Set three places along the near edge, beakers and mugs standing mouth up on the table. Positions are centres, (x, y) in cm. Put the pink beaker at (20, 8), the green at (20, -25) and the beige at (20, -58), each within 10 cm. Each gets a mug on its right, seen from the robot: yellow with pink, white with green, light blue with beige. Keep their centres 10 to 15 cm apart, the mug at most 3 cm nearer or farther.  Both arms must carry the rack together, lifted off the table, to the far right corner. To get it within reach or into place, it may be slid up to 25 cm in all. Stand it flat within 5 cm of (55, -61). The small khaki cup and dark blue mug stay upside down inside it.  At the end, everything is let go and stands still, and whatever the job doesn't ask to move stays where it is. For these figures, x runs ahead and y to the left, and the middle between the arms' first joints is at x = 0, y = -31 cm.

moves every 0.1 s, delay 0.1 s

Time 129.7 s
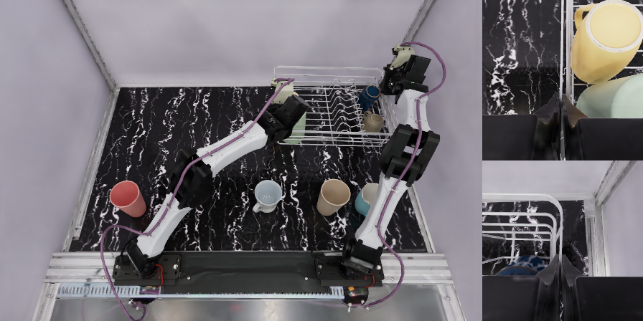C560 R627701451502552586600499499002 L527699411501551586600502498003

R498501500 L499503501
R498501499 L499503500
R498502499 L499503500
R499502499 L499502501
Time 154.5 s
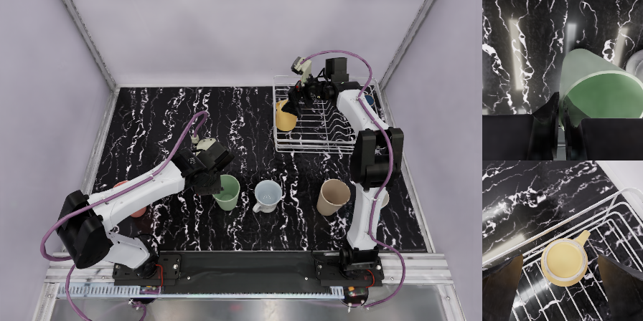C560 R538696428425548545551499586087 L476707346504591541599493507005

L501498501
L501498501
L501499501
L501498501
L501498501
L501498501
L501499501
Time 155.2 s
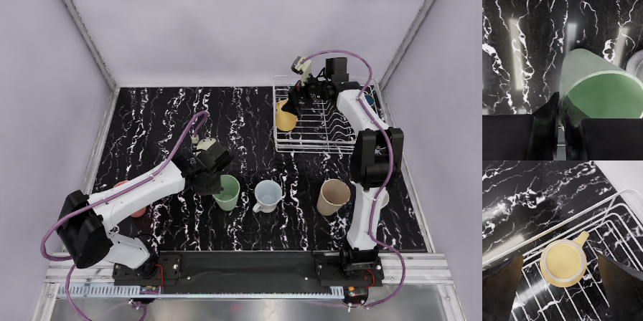C560 R538696429425548545551499586087 L476707346504591541599493507005

R500502499 L501499501
L501499501
L501499501
L501499501
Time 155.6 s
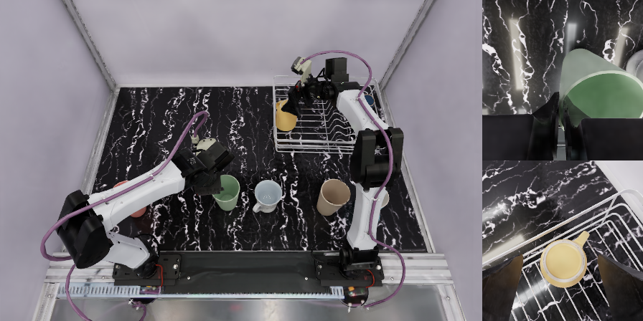C560 R538696429424547545550499586087 L476707346504591541599493507005

L502499501
L502499501
R499502503500500502500 L502504501
R498503506501500503500 L501510501
R498513507502500505500 L501510501500500499520
R499522506503501506500 L500510500500500500520
R500529504502501505500 L499510498499500501517
R501529506503501504500 L497511496
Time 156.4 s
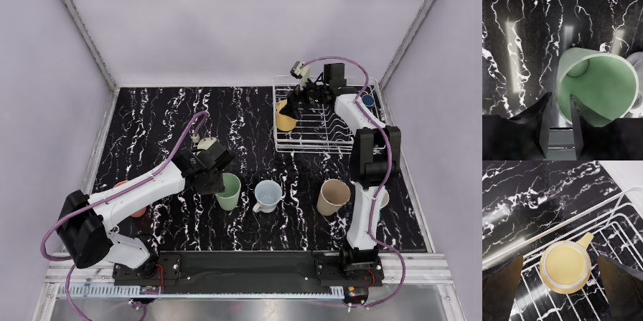C560 R537702429422545544549501587087 L478707347506590543599490507023

R502521509504501503500 L496499496
R503517509504501502500 L495488496
R503510507503502501500 L495473495
R504506505502502501500 L496459496
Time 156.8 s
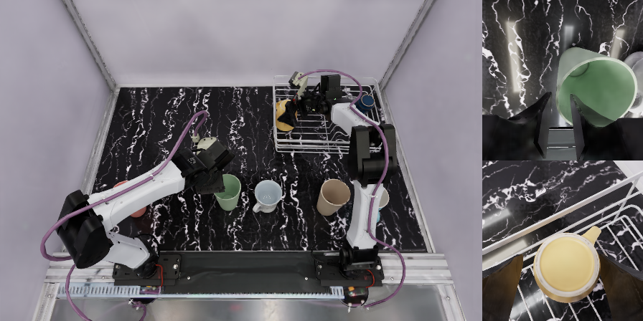C560 R536712429421543544549501587087 L478706347506590543599490507023

R504502505 L496458495
R504499505502502501460 L492471493497500503500
R504499504501502501460 L490483491496500505500
R503499502500501501460 L490494492495500503514
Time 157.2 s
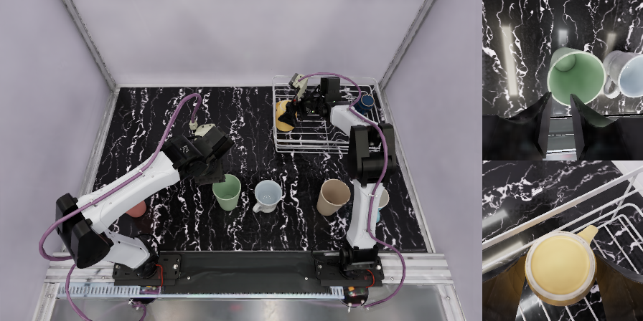C560 R536713430421541545550499587075 L479692348508589545599488507023

R503499502500501500460 L493497495496501499514
R503488501500501500460 L495498499497501493510
R503477501500501500460 L496497502498501488500
R503463501 L498496504499502485500
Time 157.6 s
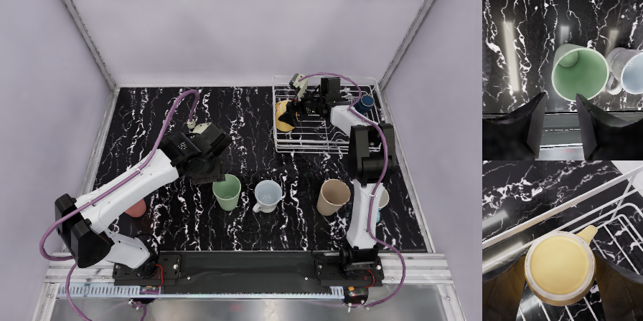C560 R536713430421541545550499587075 L477691348508590543599487508036

R503448501 L501495505500503485500
R503436502 L504496506500504485500
R503423505506501501490 L506497507500505486500
R502429506508501501490 L505499503500505489500
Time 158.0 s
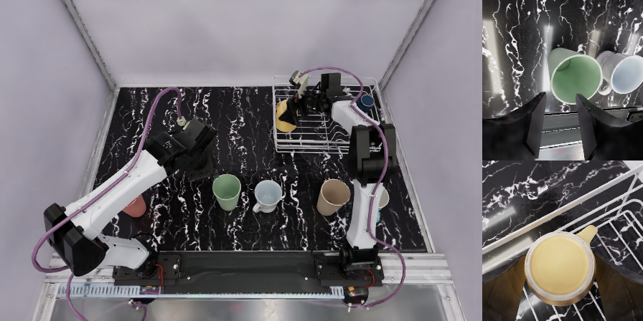C560 R536710429421545542550506587075 L476690351519588543596475510036

R503424504508501501490 L505497504500505489500
R503420502509501501490 L505496504501505488500
R503425503509501501490 L504497503500504490500
R501420501507504503490 L504497504501504489500
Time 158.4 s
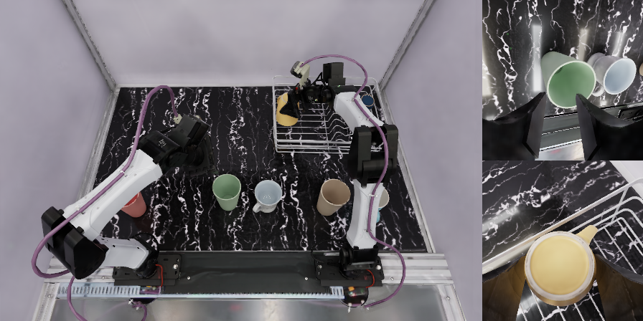C560 R536701430421546541550507587075 L476690353526586543594467509036

R500418496502507505490 L505496506501505487500
R500425495502507505490 L504497504501504488500
R500427496504507505490 L504495504501504489500
R495435489500510507490 L507494505502505487500
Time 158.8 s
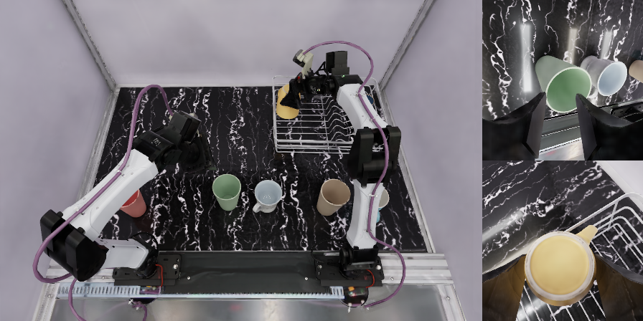C560 R536692430422546542553513584075 L476690356533584543591459509036

R490438483496513510490 L506493509502505483500
R485439477494516512490 L504493512502504481500
R481443473493517515490 L506491512503505479500
R480446476494518516490 L509489512504506478500
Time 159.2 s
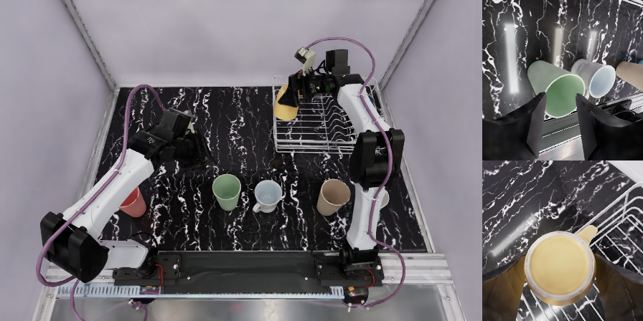C560 R533687423423547544561531573075 L475690360543579543584447511036

R481449481495520518490 L510488512504507478500
R482450485496521519490 L510486513504507478500
R482450486497521520490 L510486513504507477500
R482447487498521521490 L510488513504507477500
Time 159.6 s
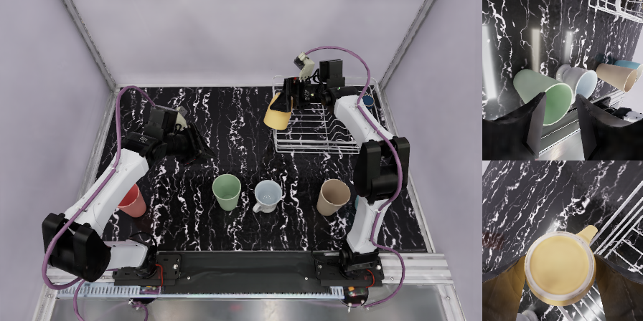C560 R528687415425546547566549557075 L475688365555570545575435509036

R481445487499521522490 L509492513503507477500
R481446487500522523490 L509492513502507477500
R482445487501522523490 L509490514502507477500
R482444488502523524490 L509488513502506477500
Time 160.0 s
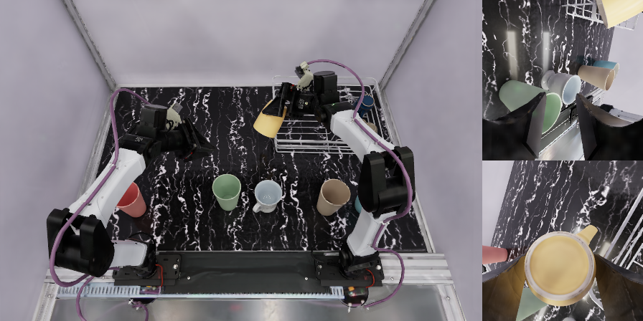C560 R522687407427544553566566536075 L475687370567559546563423507036

R483442490503523526490 L509487512502506477500
R484441491505523527490 L508487512503506477500
R484442491506524528490 L507487512503506477500
R485441492507524529490 L505487512503506477500
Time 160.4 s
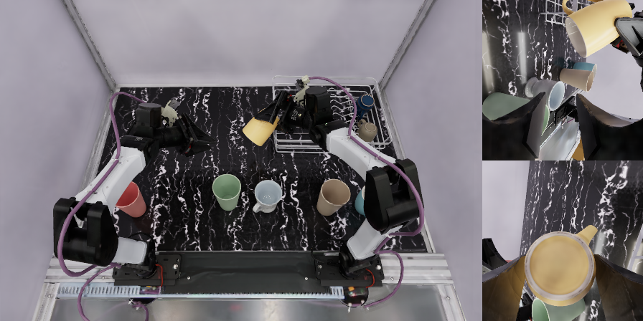C560 R515687398431539561559579516075 L476686376576546546548413506036

R485439492508525530490 L505486511503506477500
R486436493509525531490 L504485509503506479500
R489435495510525531490 L504486506504507481500
R495434501512521527490 L503487502504506485500
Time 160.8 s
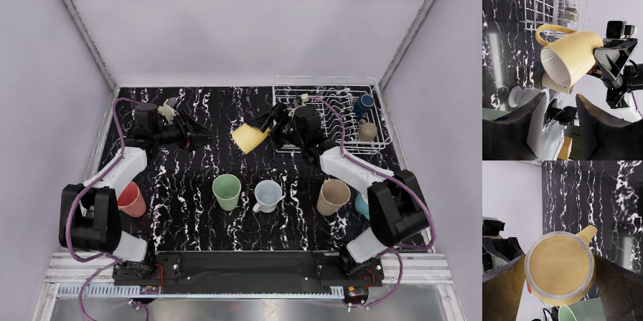C560 R508688390437534569547588499075 L477685381583531546532405506036

R499434504513520526490 L502488500504506486500
R501435505514519524490 L502490498503506487500
R501437503514518523490 L501492498502506488500
R502438503514514520490 L500494497501505491500
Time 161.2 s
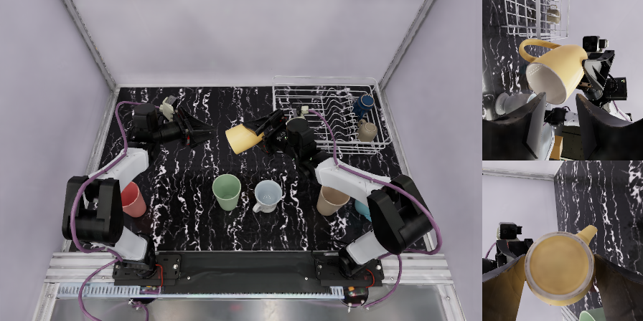C560 R504687387443528577534593491075 L477683384587519546520402503036

R503437504515514521490 L500494496502505491500
R505437505515515522490 L500494495502505490500
R504438502515515523490 L500497496502505489500
R503439502514513521490 L499498496501504490500
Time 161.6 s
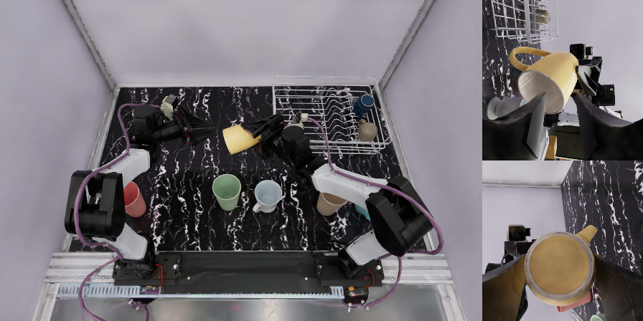C560 R503687386447525581528595489075 L478681385588513545513401502036

R505437503515515524490 L499496495502504490500
R506437504515517527490 L498494494502504489500
R508439505514516524490 L499494493502504491500
R509442506513513521490 L498497493502504494500
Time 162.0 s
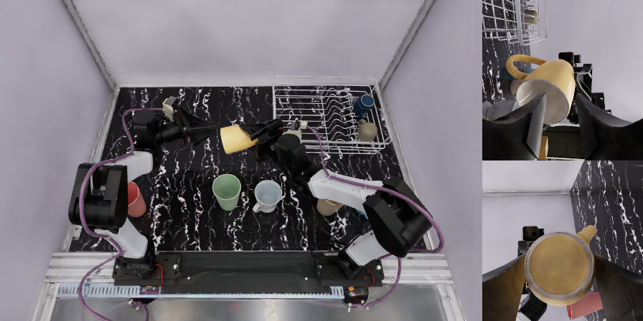C560 R501685384451520585518598488075 L478681387589505545504400502036

R510443509513511517490 L498496492502504497500
R511446509513509515490 L498497492502504498500
R509449507513508514490 L498500492501504499500
R508450506512507514490 L498501492500504499500
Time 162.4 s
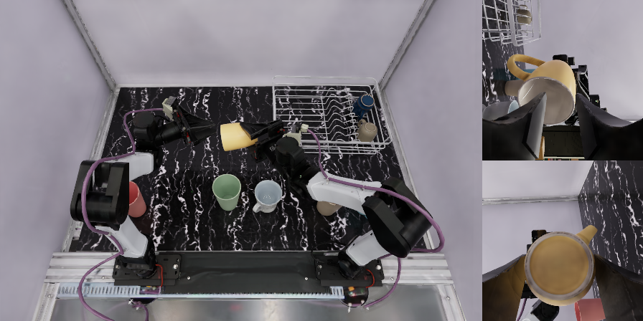C560 R502683385455516588513599489075 L478680386589501545501400501036

R507452505512506513490 L499503493
R506458503510504511490 L500503495
R503464501509502508490 L500503498
R501474500506501506490
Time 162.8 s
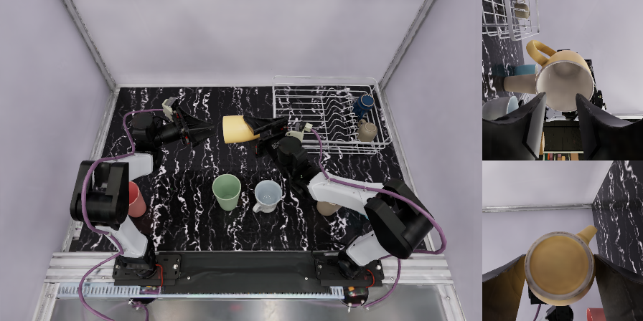C560 R504676386459507591505600495075 L477680385591500542500400501036

R498486500503500503490
R497495501
R497499501
R497501501
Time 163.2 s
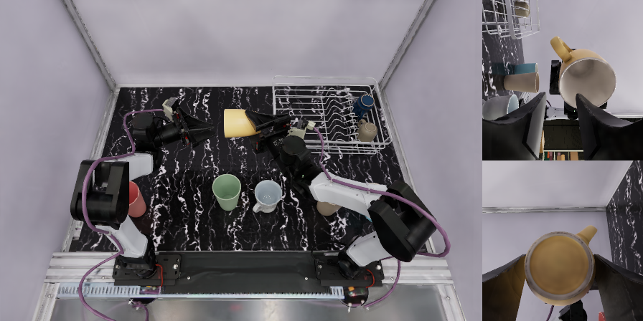C560 R504670386460501592500600499075 L477680384591500541500400501036

R498504500
R498506500
R498506500
R498506500
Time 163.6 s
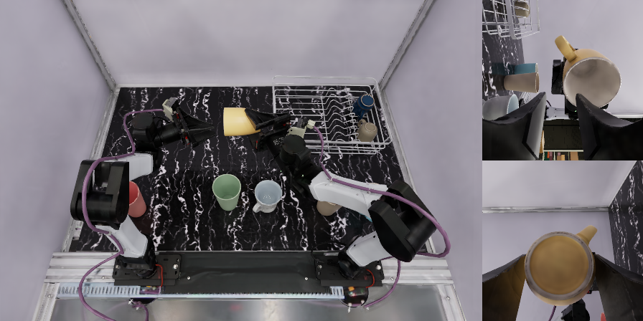C560 R504669386460500592500600500075 L477680384591500541500400501036

R499506500
R499506500
R499506500
R499505500
R499504500
R499503500
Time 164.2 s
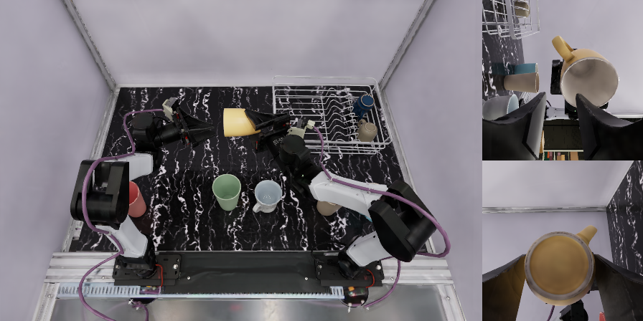C560 R504670386460501592501600499075 L477680384591500541500400501037

R499503500
R499502500
R499502500
R499502500
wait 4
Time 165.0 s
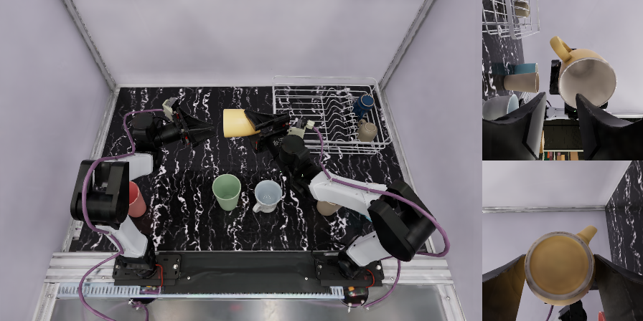C560 R504671386459502591501600498075 L477680384591500541500400501037

hold
L507501499500499500500
L514502499
L526501499501499499500
L535500499
L539500499
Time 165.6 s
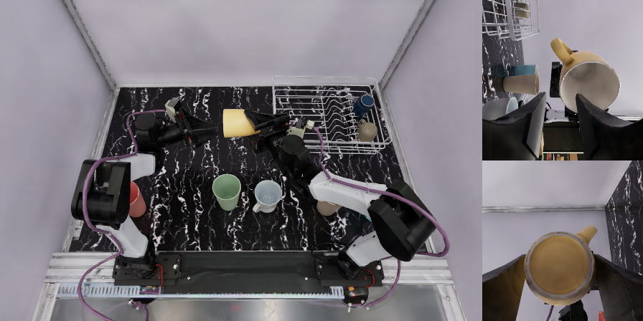C560 R504671386459502591501600498075 L481681384591501542500400502037

L536497502
L527494504502497499500
L520491506503497499500
L511489507504497498463
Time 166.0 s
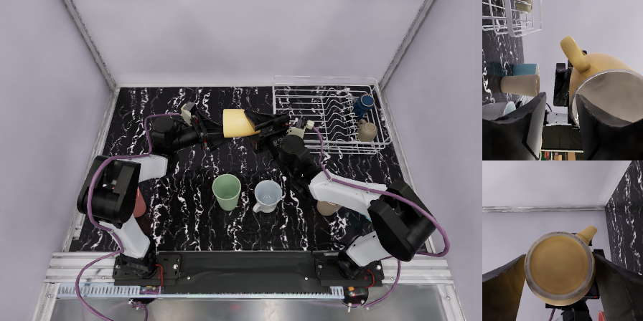C560 R504671386459502591501600498075 L492684383591502541501400504037

L507488507504498498463
L505489505504499499476
R501492500503500502490 L505492504503499499495
R501492499503500502490 L505492504504499499494
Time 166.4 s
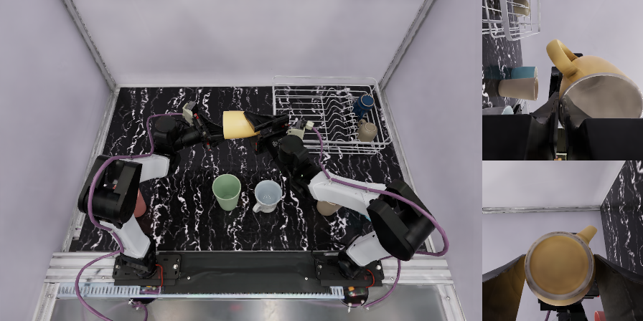C560 R504673386460504591503600497075 L492683384591501542500400504006

R501492500503500502490 L505492504504499499494
R501493499502499502514 L505493504504499500494
R500494499502499502514 L504494503503499500494
R499496498501499501513 L503495502
R498500498 L501496500
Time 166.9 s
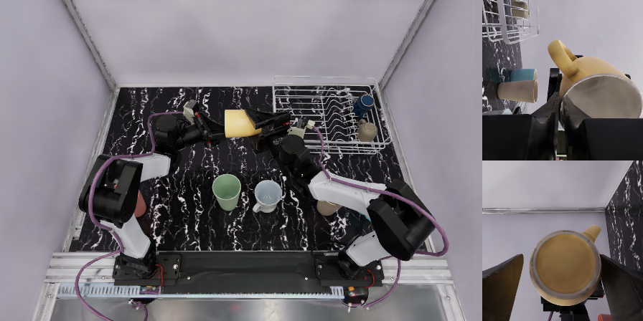C560 R504671387460501592501600499087 L493682385590501543500400502005

R498502498 L501496500
R498502498 L500497500
R498502498 L500497499
R503503498 L492498499
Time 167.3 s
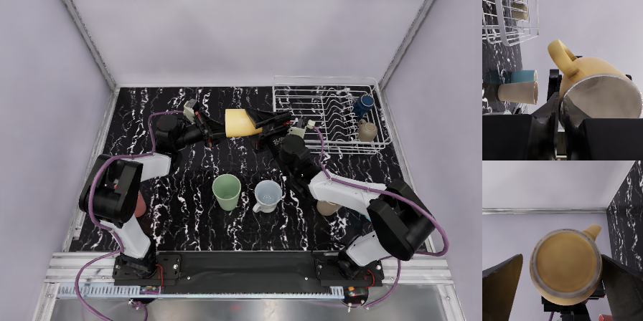C560 R504670387460501592501600500088 L494682385590501543500400501005

R508503498 L484498499
R518503498 L471498498
R528503498 L459499497
R538504500 L453500496500499505495
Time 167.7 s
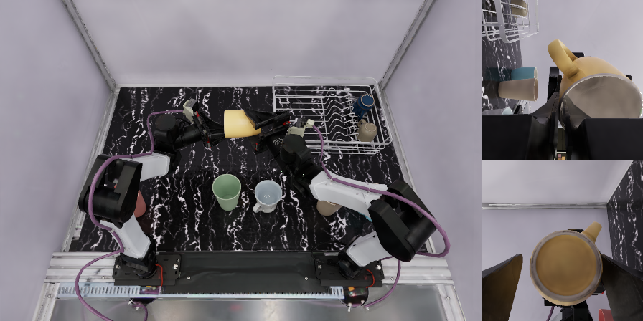C560 R504670386456501590501600500088 L492681384591500541500400501006

R545506504499504499500 L453502493499498510495
R539512505498505498500 L461503478499500517495
R530526504494504495500 L468501465499504521495
R518542505490503493500 L469498457499507524495
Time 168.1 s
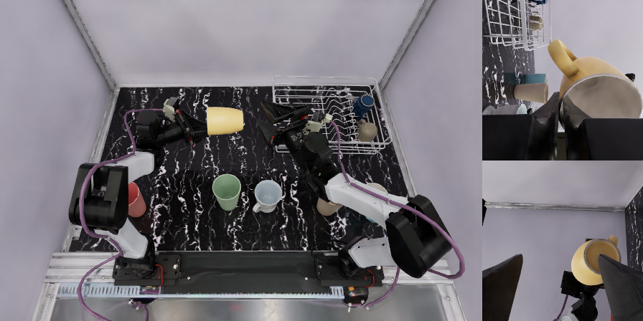C560 R515659385457489590494599509088 L478683386587511549511401502006

R511547505488503492500 L466496456499507524495
R509547506488503492500 L465499455498507524495
R510545507488504492500 L465504452496507523495
R510545507488505492500 L465508451495506523495
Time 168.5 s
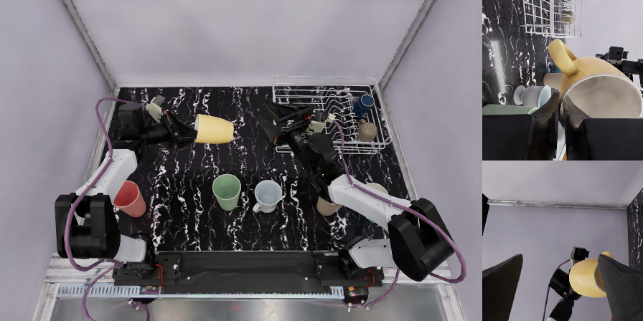C560 R515659384455489589493599509088 L467682379581532548537407500006

R511545508488505491500 L465509451495505523495
R509541507489505492500 L466510452496504522495
R507531507491504493500 L468511453497504521495
R504522505494503495500 L470513455497504519495
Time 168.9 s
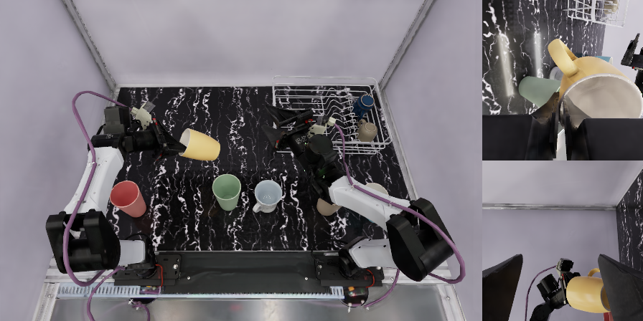C560 R517666385456496590497600503088 L456686369570555546561421502006

R502515504496503496500 L471513458497504518495
R502510503498502497500 L472513461498503517495
R501505502 L472514462499503517495
L472514463499502517495
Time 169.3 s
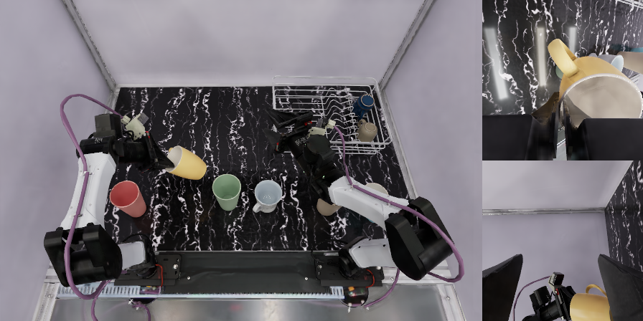C560 R518670386458501591500600498088 L445692359555571543578438502006

L473518462498502517495
L476525462496501518495
L478529464495501519495
R499498500 L485530471495500519495
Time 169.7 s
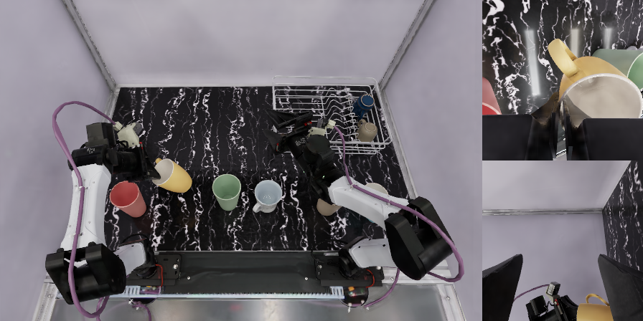C560 R518671386458502591501600498088 L435696351538581544591458500006

R499498500 L490529478496499520495
R499498500 L496529485497499521495
R499497500 L497527492498498520495
R500497500 L496520498500495514495
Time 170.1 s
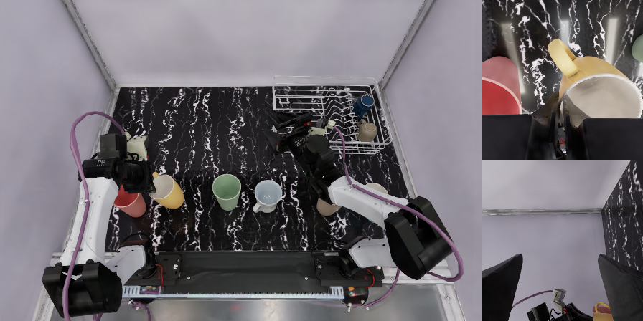C560 R518671386458502591502600498088 L432704345518590540598482496006

R500497500 L495517501501493511495
R500497500 L496515502502492509495
R499497500 L498515501502493508495
R499497500 L500513500501494505495
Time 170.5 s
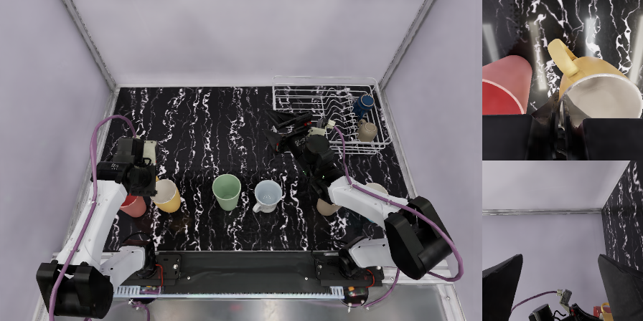C560 R518671386458502591502600498088 L431708345503592540600499495006

R499497500 L499512500501493501495
R500497500 L499513500501494499495
R500498500 L500514499500495497495
L502513498500495497495
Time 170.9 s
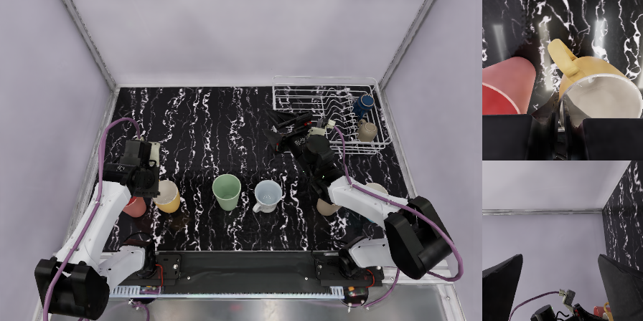C560 R518671386458502591501600499088 L430710345498591541600504496006

L503511498500496496495
L503509498500496496495
L503508498500496496495
L503507497500496496495
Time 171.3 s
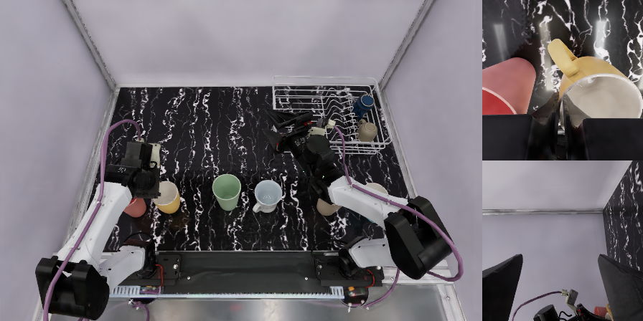C560 R518670386458501591501600499088 L430712345497591541600504497006

L503507497500496496495
L503507497500496496495
L503506497500497496495
L503502499500498497495
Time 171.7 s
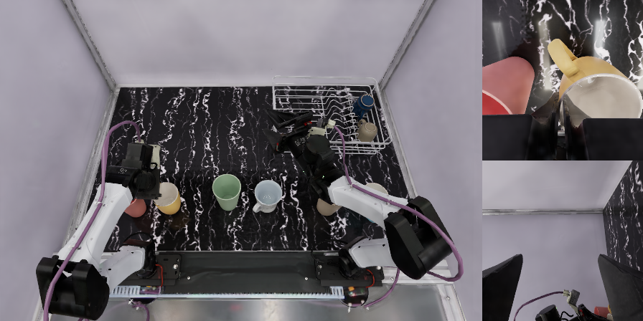C560 R518670386458501591501600499088 L430713344497591540600504499006

L502499501
L502499501
hold
hold
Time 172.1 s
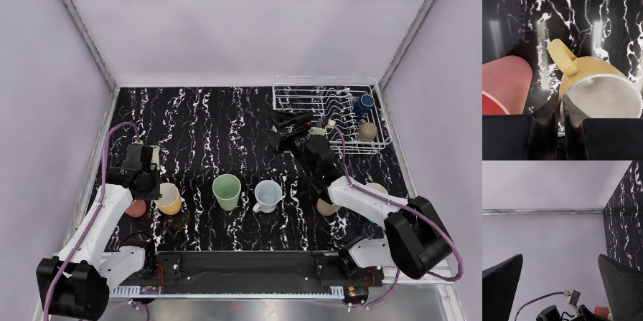C560 R518670386458501591501600499088 L431714344498591541600502501006

hold
hold
hold
hold
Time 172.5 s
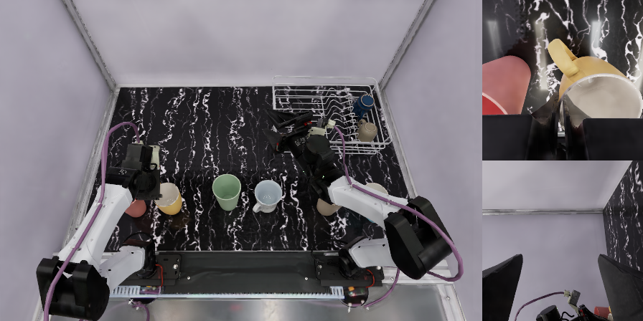C560 R518670386458501591501600499088 L431714344499591541600501501006

hold
L506499496
L511499492
L511503492
L506508492
L498510493498498502519
L496510494498498502519
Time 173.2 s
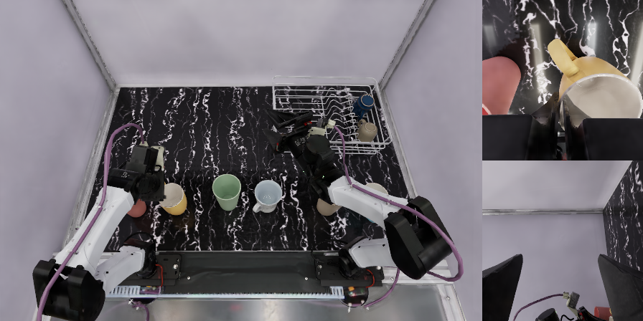C560 R518670386458501591501600499088 L435714343502591542600499498006

L497505498500499502517
L496506496499499503500
L496508494497499503500
L495509492496499503500
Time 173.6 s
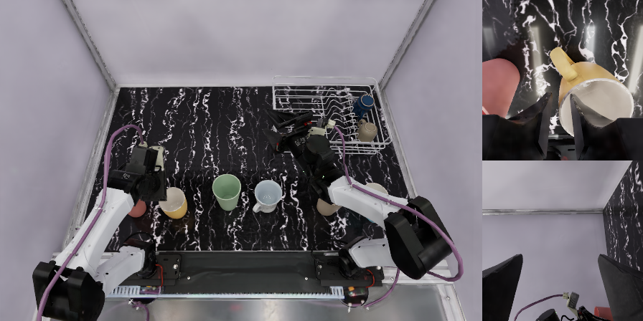C560 R518670386458501591501600499088 L435713344502590544600498499023

L495508493496499503500
L496506494497499503500
L497504496497500502500
L498492496
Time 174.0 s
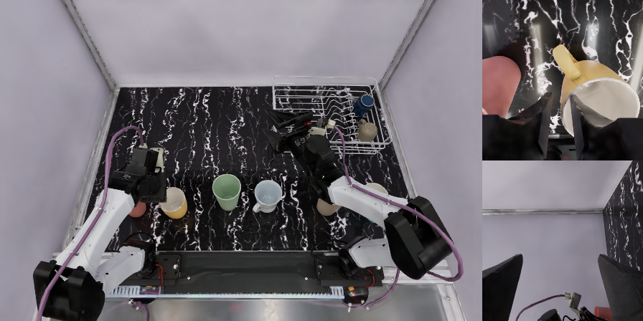C560 R518670386458501591501600499088 L434715343500590543600500500023

L498481496
L499458497
L500437501
L501437500
